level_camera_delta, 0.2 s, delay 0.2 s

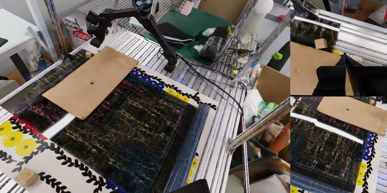R -239 738 977, -32 94 7, 20 0 98, 0. Camera 797, 11 79 60, 99 -13 0

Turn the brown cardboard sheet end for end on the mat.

R515497536499508498500
